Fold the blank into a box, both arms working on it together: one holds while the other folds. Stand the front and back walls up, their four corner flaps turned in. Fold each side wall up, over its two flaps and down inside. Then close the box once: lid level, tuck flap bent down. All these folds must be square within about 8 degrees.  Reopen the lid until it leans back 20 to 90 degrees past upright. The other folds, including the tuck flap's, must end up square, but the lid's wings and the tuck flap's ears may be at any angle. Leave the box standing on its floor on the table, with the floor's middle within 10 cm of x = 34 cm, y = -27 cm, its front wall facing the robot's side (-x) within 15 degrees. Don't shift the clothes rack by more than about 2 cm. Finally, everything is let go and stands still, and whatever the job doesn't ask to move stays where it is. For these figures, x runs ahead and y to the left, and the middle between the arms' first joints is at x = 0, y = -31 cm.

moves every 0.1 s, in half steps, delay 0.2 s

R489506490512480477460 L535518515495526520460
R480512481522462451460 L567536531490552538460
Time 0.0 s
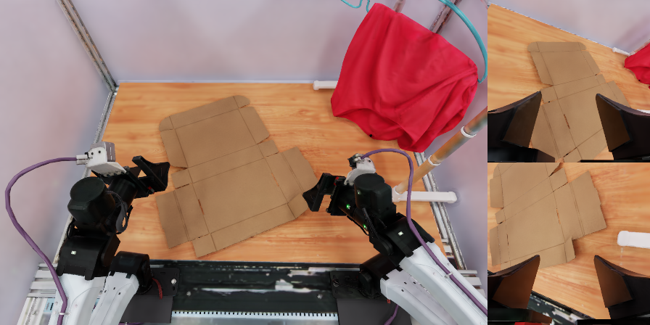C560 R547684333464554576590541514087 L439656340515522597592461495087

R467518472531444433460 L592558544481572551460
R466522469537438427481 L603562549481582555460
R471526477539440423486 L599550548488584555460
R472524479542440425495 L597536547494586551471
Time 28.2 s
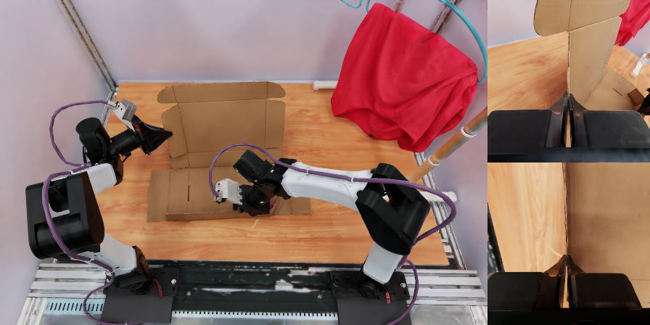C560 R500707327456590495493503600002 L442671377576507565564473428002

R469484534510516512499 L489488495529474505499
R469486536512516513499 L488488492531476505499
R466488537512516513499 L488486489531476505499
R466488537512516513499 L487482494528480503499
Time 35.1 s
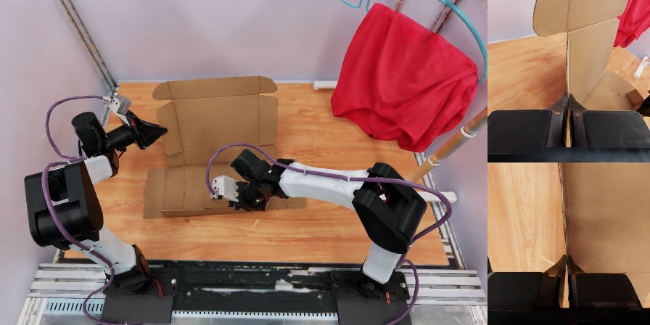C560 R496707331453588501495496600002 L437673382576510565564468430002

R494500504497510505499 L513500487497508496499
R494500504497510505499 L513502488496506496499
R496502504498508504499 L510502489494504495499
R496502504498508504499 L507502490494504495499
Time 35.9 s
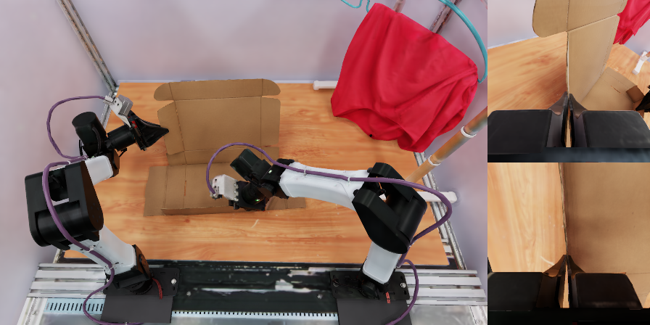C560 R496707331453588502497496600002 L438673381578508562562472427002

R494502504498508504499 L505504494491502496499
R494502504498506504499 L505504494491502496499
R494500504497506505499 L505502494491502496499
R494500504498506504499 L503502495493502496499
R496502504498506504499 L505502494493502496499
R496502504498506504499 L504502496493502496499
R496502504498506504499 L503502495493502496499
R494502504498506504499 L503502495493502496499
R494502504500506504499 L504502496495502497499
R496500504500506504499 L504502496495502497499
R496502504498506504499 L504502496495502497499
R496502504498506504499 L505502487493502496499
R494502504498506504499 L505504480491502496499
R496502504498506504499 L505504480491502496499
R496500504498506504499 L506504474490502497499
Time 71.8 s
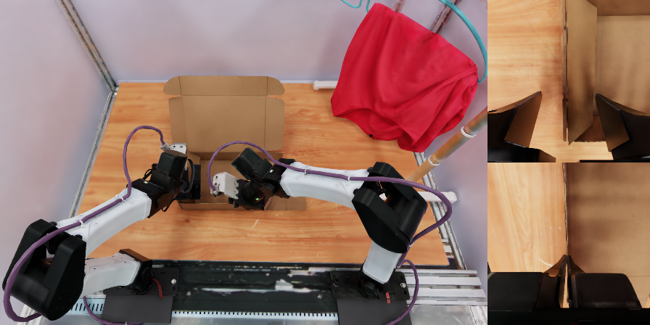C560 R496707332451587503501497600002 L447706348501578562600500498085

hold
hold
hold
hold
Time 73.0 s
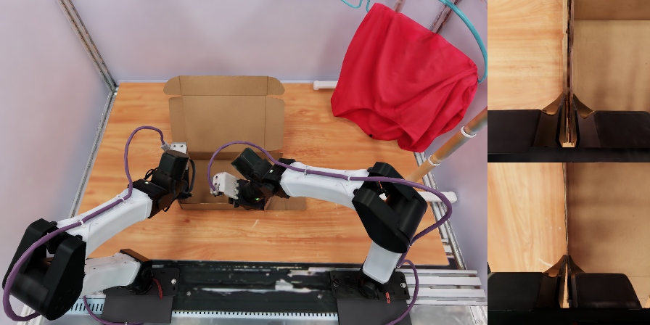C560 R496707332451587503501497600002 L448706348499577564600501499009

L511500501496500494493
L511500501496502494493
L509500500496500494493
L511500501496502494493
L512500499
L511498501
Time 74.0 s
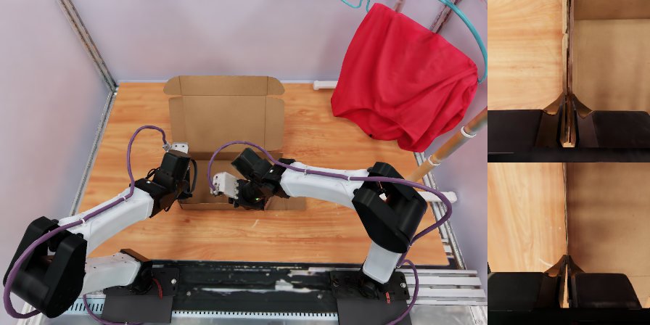C560 R496707333451587503501497600002 L448706348498577563600503499008

L509498500
L509498500
L509498500
R506502496499500497524 L506498501
R511504492498500495524 L503498499
R508476493497498496521
R488428510506496505500 L496500500
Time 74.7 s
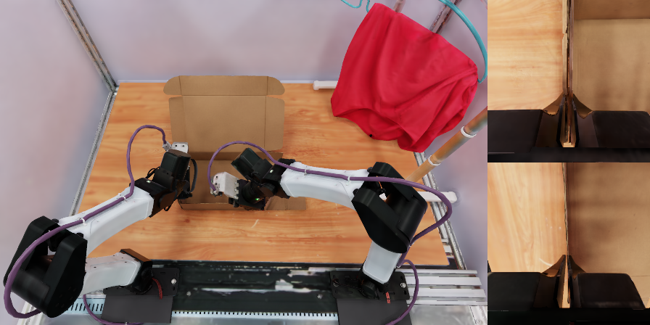C560 R496707332451587503501497600004 L448706348498578563600503499008

R470390519509498513500 L493500501
R458362521508502520500 L490500502
R477358529501526534475 L486500502504498506493
R495358536496548547475 L481500502504496509493
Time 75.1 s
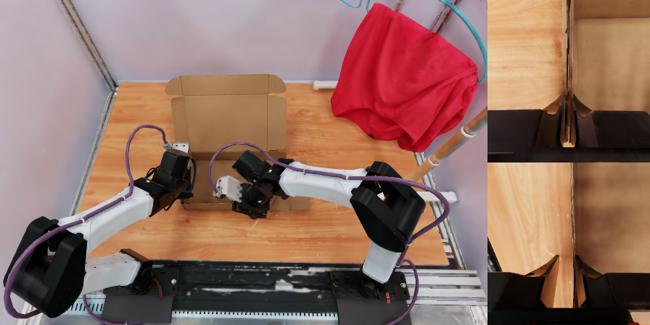C560 R501710329459591498504504600025 L450706348503578562600498497008

R520372535488564555484 L480500504504496511493
R537386532479578559500 L473504500502492514492
R550402539474588556500 L457510496501488521492
R563414543471596553500 L445516493496484525493
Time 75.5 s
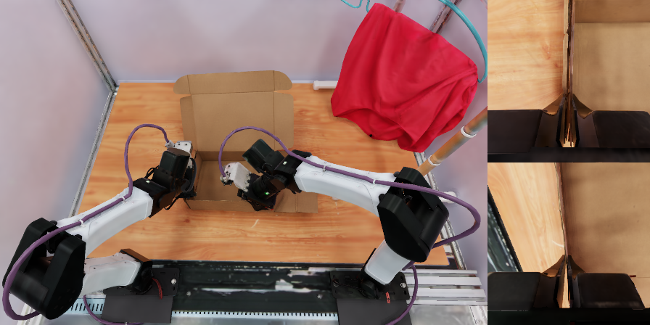C560 R504698329449586500521512597004 L455704349513576563599490492008

R579430553469604547495 L430524487494480530492
R594446563468610542493 L418528485492474534492
R604474573465616534491 L404532485489470539492
R610494584465622529489 L390538483487468543493
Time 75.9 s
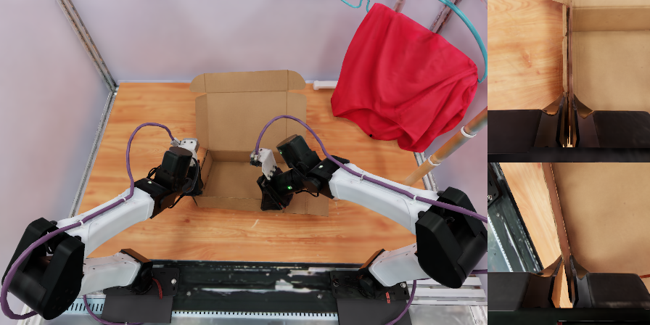C560 R509691327429570504542538583011 L463701350525572565597481484008

R604518600465630525488 L370552477485464553491
R605540611461640520486 L358560475484462559489
R597570609453644512484 L349564475483460565488
R593592614446650504482 L342566476483460570486
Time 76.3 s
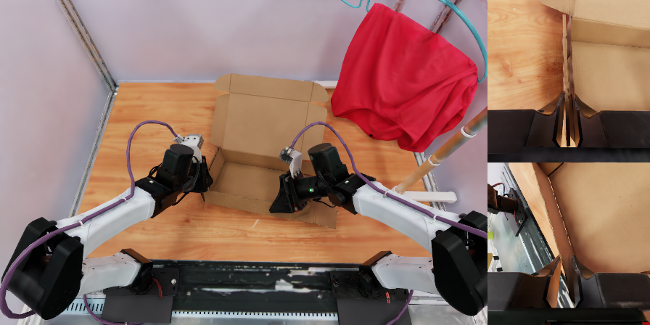C560 R515691326418556510549561563017 L469697351535567566594472479013

R570588627453636492481 L339566477483460570485
R553588634459622479478 L339570473481458569485
R543584641466610469477 L339572468477456567485
R541582646474604462476 L349572462475458563490
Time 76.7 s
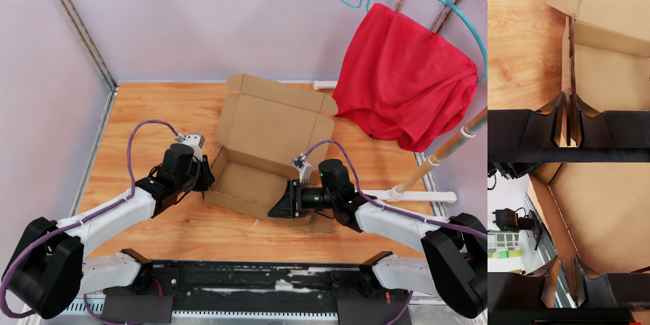C560 R514694323412544518547578541024 L470696352536565567593472477016

R544580643481598457475 L361564464477462558490
R544580643486592453474 L370560466479464555490
R548580641489592452474 L374558466478466552490
R550580641489590450490 L375558464478466552490
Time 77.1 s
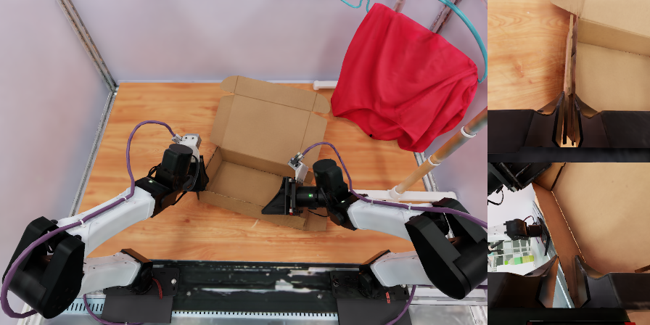C560 R510695325411541518545585528027 L465698353529568568596478482014

R551580640489590450490 L377558465478466552490
R551580640489590450490 L377556465478466552490
R551580640489590450490 L377556465479466550490
R551582640489590450490 L377556465479466550490
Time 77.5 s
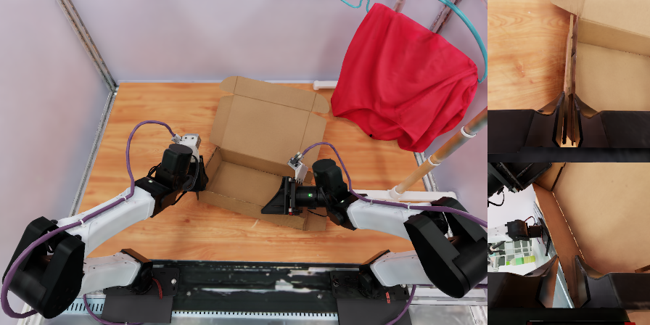C560 R510695325411541518545585527027 L465698353528568568596478482014

R551580640491590451490 L377556465478466552490
R551580640491590451490 L377556465478466552490
R551582640489590450490 L377556465479466550490
R551582640491590451490 L377556465479466550490
R551580640491590451490 L377556465479466550490
R551582640491590451490 L377556465479466550490
R551582638491590451490 L377556465479466550490
R500500500500500500490 L500500500500500500490
hold
R503504504 L494504499
R505508507497506496490 L492504498
R505508507497506496490 L492504498
R503504504497506496516 L491504500
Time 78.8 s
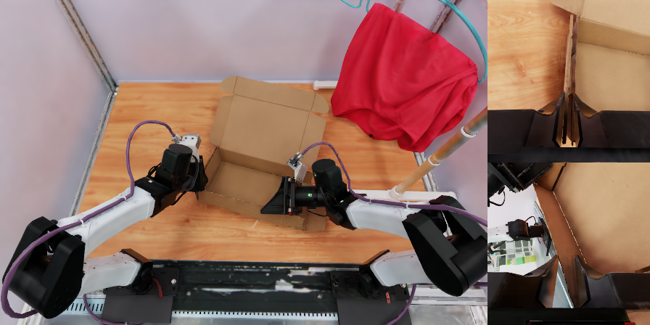C560 R509695325410540517544586527027 L465698353528568568596479482013

R501498503498506495516 L491504500
R501498503498506495515 L494504499
R496486512507502499500 L496502500
R495466520515500501500 L495502502
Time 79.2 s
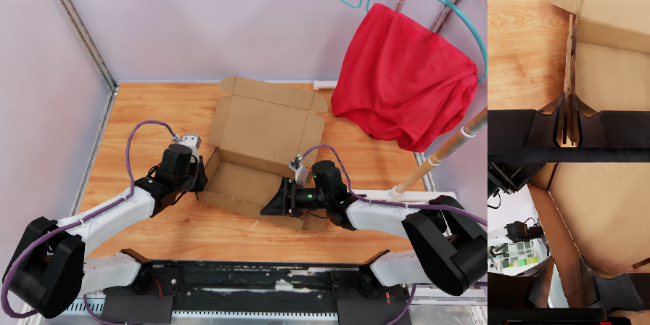C560 R510697324412544517547586520041 L465699353528568567596479481013

R495454522515500501500 L495502502
R495442527515498501500 L496502500
R495434531516498504500 L495502502
R500422531516498504500 L495502502
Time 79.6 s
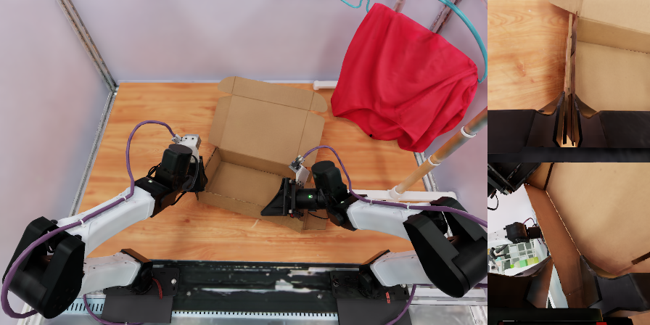C560 R511697324413545517548586518042 L465699353528568567596479481013

R506408532520498505500 L495502502
R510396530520496505500 L495502502
R512392526521494506500 L495502502
R504412520521492506500 L496500503501498503491
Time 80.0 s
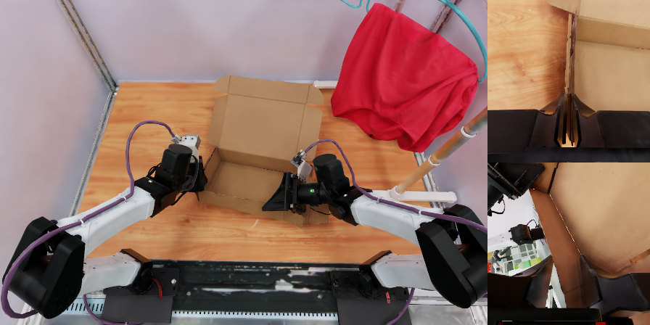C560 R512692326414547518550585514043 L465699353528569567596478482011

R498432513523488507500 L496500503501500503492
R494446508525488508500 L496500503501500503492
R492448507525488508500 L496500503501500503493
R492448507527488509500 L496500503
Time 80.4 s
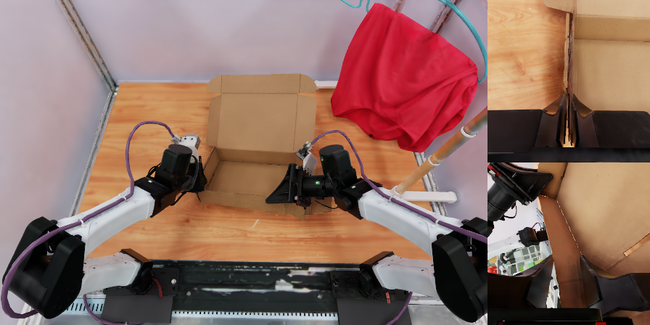C560 R514686328415549519551585511043 L465699352528569567596478483008

R491446509527488509500 L496500503
R491448509527488509500 L496498503
R489452512524490510500
R489464512520492510500
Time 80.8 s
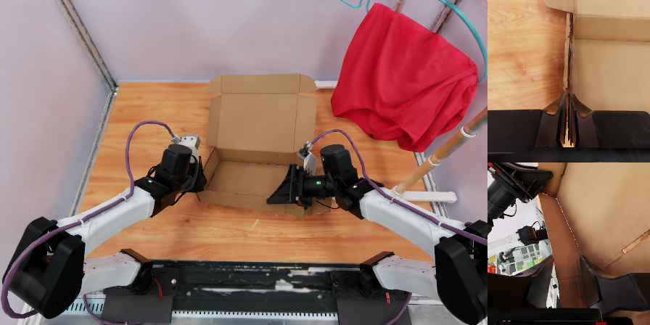C560 R514685327415549519551585513042 L464699352528569567596478483008

R491478509514496507500
R494486508509498504500
R493488510506500505500
R495488511506500505500
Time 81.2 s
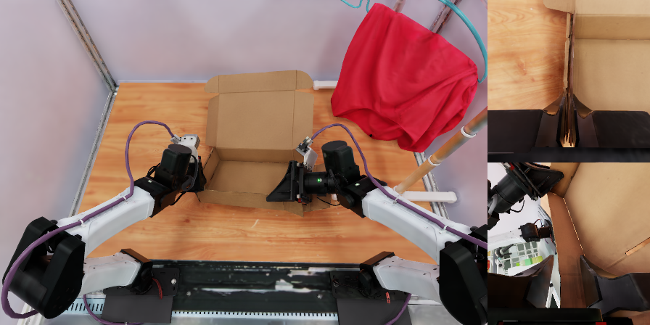C560 R514681328413546518549585521042 L464699353528569567596478483008

R496490509504500504500
R496494507
R497498505
hold
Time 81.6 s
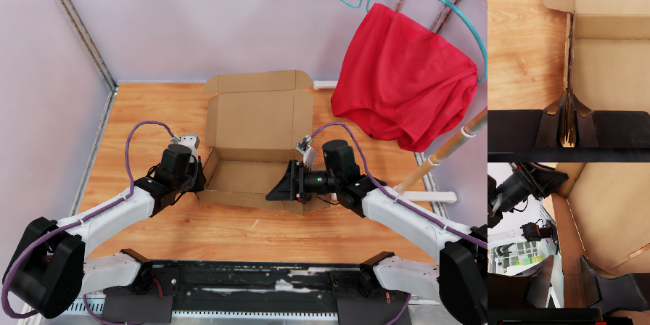C560 R513680328412543519547585524042 L464699353527569567596478483008

R501504503
R502508501
R503508499496502496500
R503508499
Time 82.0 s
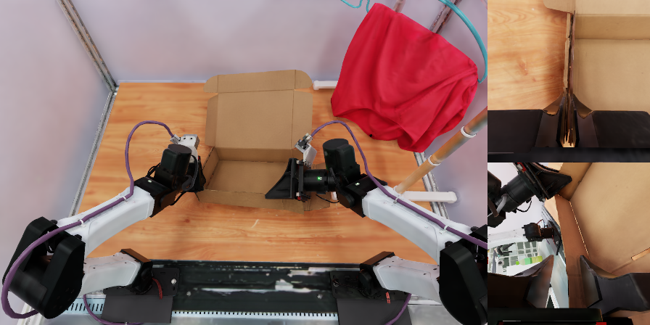C560 R513679329411542519545585526042 L464699353527569567596479484008

R503508499
R503508499
R503510499
R503508499
R503508499
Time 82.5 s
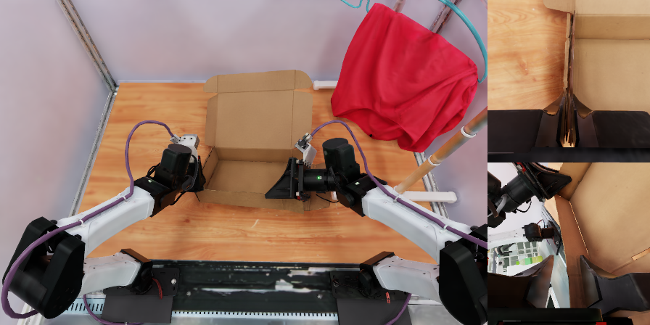C560 R513678329411542519546585525042 L464699353526569567596479484008

R503506499
hold
hold
hold
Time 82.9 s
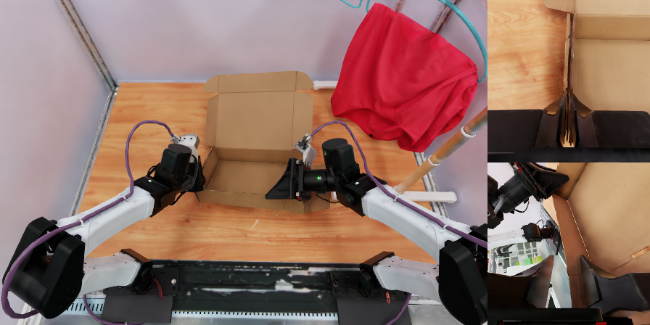C560 R513679329412543519547585524042 L464699353526569567596479483008

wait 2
R500484500 L501498498504496502493
R500466500 L499496497509492504493
R500448500 L496492489515486510493
R499434497 L491486487522480513493
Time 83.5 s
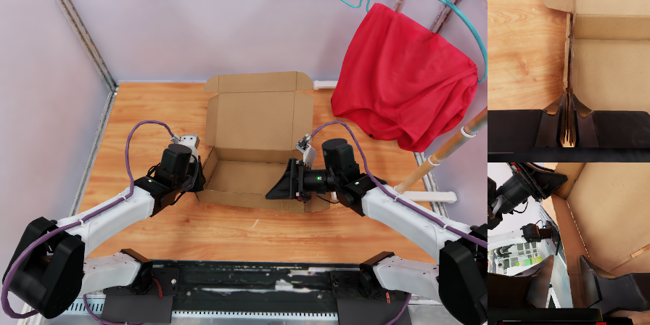C560 R513679329412544519548585523042 L464699353526569567597480483008

R514444494 L476492486528476516493
R529460492503498504500 L462502487531472518493
R549494487499506497460 L452510494531474514493
R564518485496514491460 L450506502533474510493
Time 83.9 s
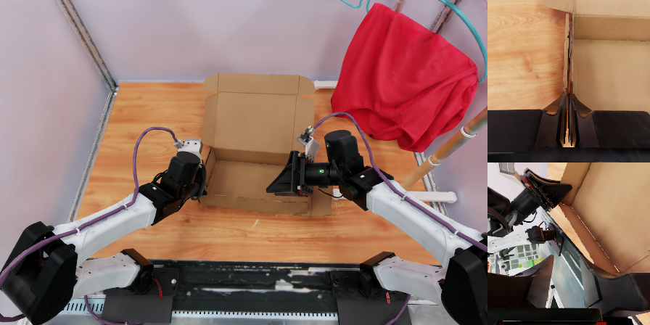C560 R513673330413545521549584523042 L464698351519566573598488486008

R565534481498518486470 L452500511532480503493
R567554478496522482500 L450498515530482504493
R562578480493526479500 L455498518524488501493
R559590485492528476500 L457496519520490501493
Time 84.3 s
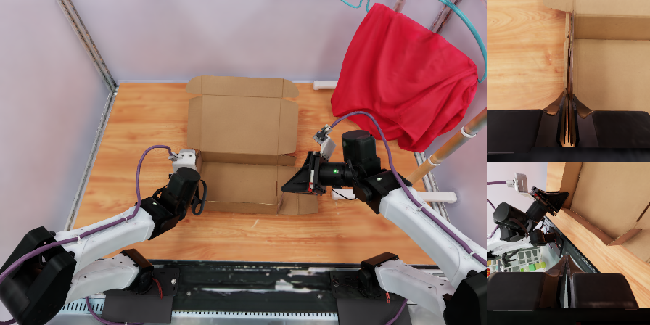C560 R522670330416545529551584519000 L455702348503559581600500497008

R549596491492528476500 L471494517516494499493
R543596495492530476500 L484494514513498496493
R534596499496530478500 L496502509512502495493
R525594504496532480500 L500510504509502496493
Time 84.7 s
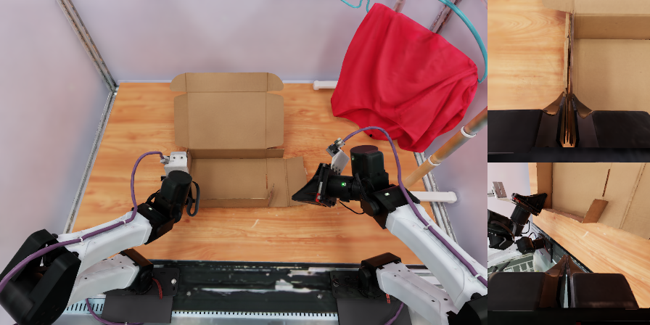C560 R529678329423553537560580510000 L449703350496555584600502503008

R514584507502524487500 L504516502506504496493
R504572509504514493500 L504518500504504496493
R501560512506510496500 L504514500504504496493
R497550510505504498500 L505510498504504496493
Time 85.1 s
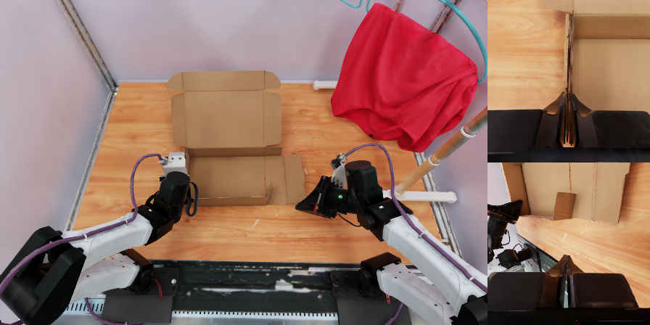C560 R533693327435563544569573498000 L448704351496552585600502504008

R497542505506502501500 L504512496502504496493
R498534504 L503512495
R498532499 L504512493
R499528497503500499500 L502512492
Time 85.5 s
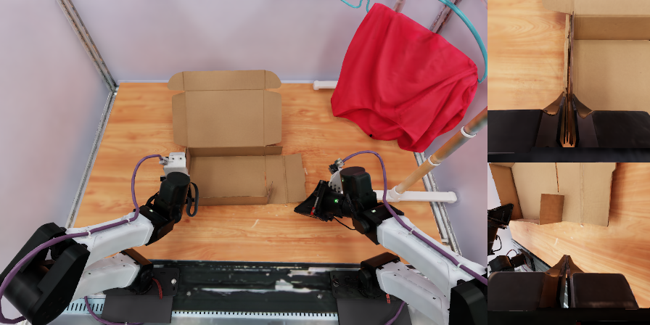C560 R533699328438564545570572496000 L448705352496551586600502504008

R499528497 L502512492
R498530495 L502512492
R499532493 L502512492
R500528491 L502512492
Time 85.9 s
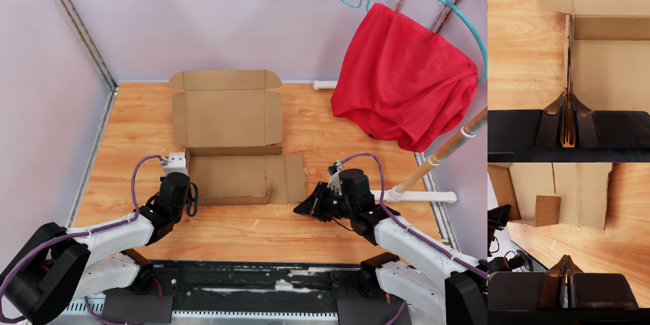C560 R533702329438563546570572496000 L448704352496550586600502504008

R500520491 L502512492
R501514494 L502512492
R500514491 L502512492
R501514489 L502512492
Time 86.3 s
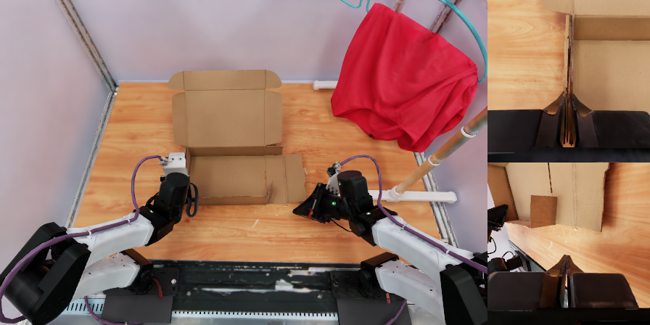C560 R533704329438563546570572496000 L448704352496550587600501504008

R501516489 L502512492
R503514490 L502512492
R502506496 L502512492
L502512492
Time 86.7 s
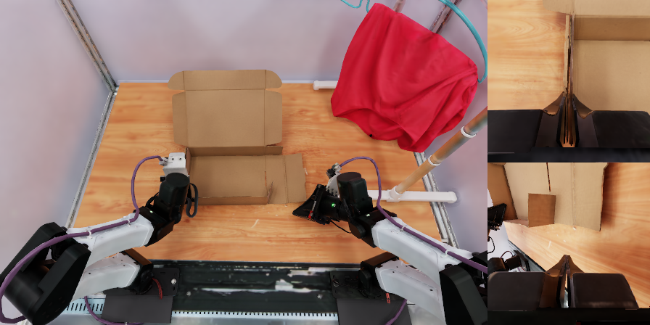C560 R533706328438563546570571497000 L448704352496550587600501503008

L502512492
L502512492
L502512492
L502512492
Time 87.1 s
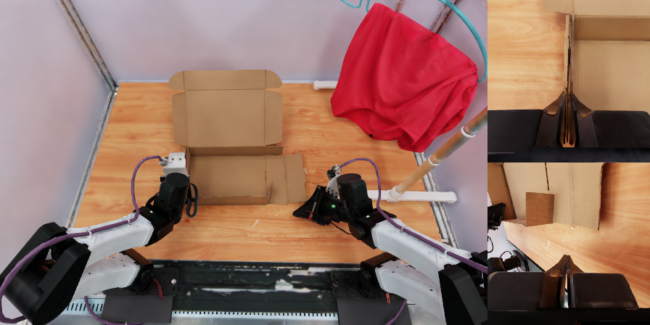C560 R533706328438563546570571497000 L448704352496550587600501503008

R487498527 L502512492
R475496554504498502500 L502512492
R471494562 L502512492
R457482581508496506500 L502512492
R447468592513494509500 L502512492
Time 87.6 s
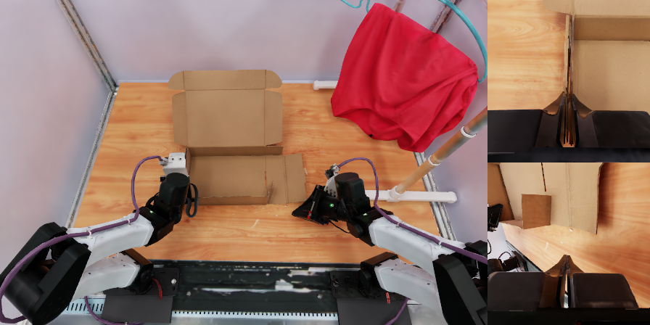C560 R532709329439565544571570495000 L448704352496550587600501503008

R451466580513494509500 L502512492
R443472577510494507500 L502512492
R435478570508494506500 L502512492
R443480559506494505500 L502512492
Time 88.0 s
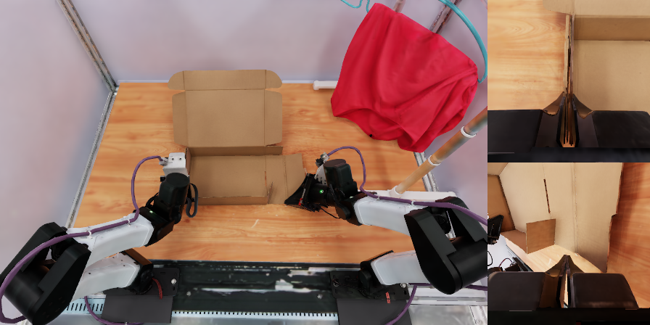C560 R527709339438565544571570496000 L448704352496550587600501503008

R447480552506498505500 L502512492
R455480540507500504500 L502512492
R457480532505500503500 L502512492
R459482529505500503500 L502512492
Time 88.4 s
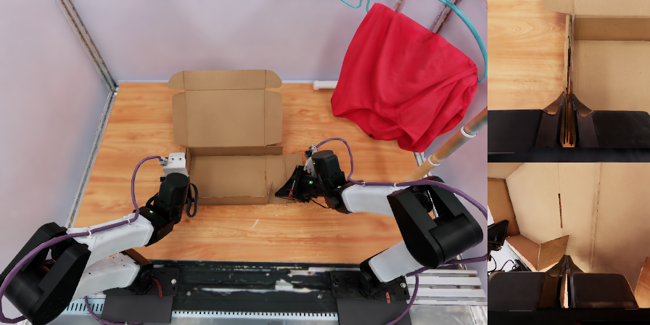C560 R520709345436564542570571499000 L448704352496550587600501503008

R473484518505498503500 L502512492
R482488509504494502500 L502512492
R508486533503494504500 L502512492
R530486556 L502512492
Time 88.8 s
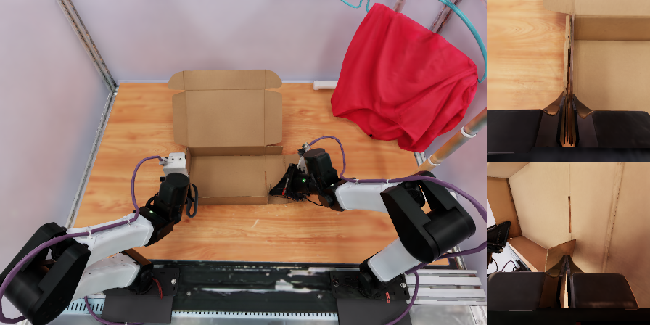C560 R516709346435564542570571500000 L448704352496550587600501503008

R542484568501496503500 L502512492
R546486582 L502512492
R537490577500492500500 L502512492
R531492581500490500500 L502512492
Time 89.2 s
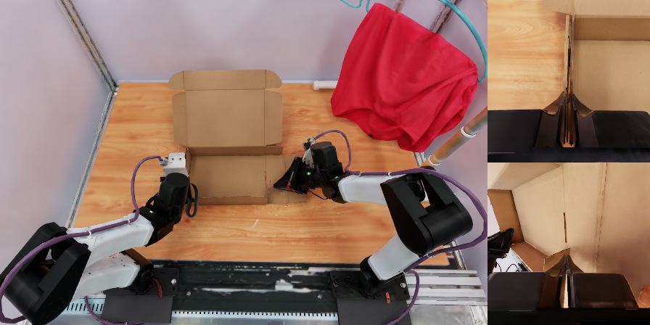C560 R521708353436563543569572498000 L448704352496550587600501503008

R525494562500490500500 L502512492
R522494563500492500500 L502512492
R518494567499492502500 L502512492
R517494582499492502500 L502512492
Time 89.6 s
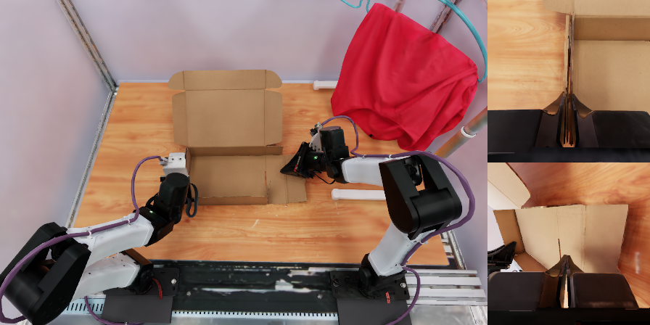C560 R526708364436563544569572498000 L448704352496550587600501503008

R517494573499494502500 L502512492
R511494571500494500500 L502512492
R507494571499494502500 L502512492
R502494580499494502500 L502512492
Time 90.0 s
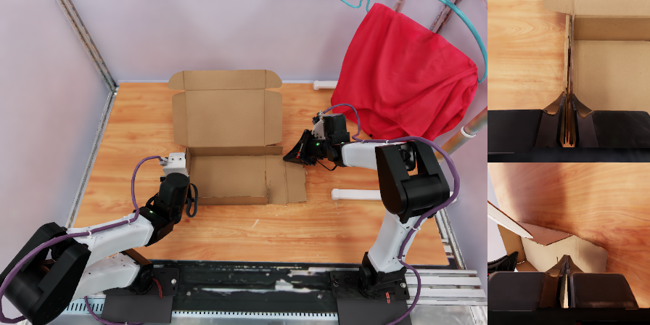C560 R529708377436563545569572498000 L448704352496549587600501503008

R494496578 L502512492
R486496567500496500500 L502512492
R459496537 L502512492
R440496517502494501500 L502512492
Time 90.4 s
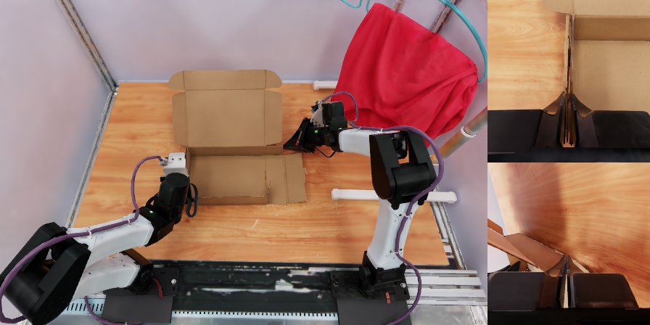C560 R529708389436562545569572498000 L448704352496549587600501503008

R442496482 L502512492
R454494463 L502512492
R478492455 L502512492
R497490447 L502512492
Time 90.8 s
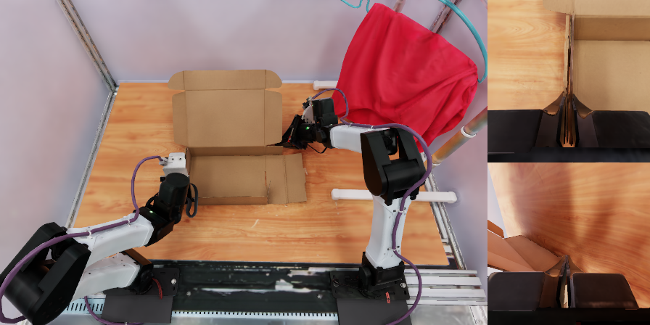C560 R521708390435562543569572501000 L448704352496549587600501503008

R491472451505504503500 L502512492
R479462453507504504500 L502512492
R464466460507500504500 L502512492
R457472465507500504500 L502512492
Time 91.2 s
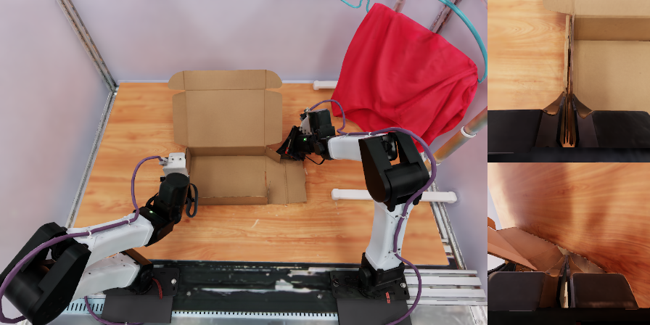C560 R520711380436564542570571498000 L448704352496549587600501503008

R468474484507498504500 L502512492
R483474494507498504500 L502512492
R518470487507502504500 L502512492
R546468472507504504500 L502512492
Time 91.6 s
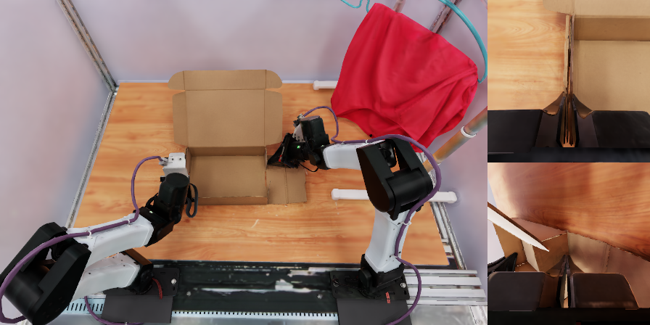C560 R515711374435564541570572500000 L448704352496549587600501503008

R548468466505504503500 L502512492
R543464459507502504500 L502512492
R532464454507498504500 L502512492
R527474437505496503500 L502512492
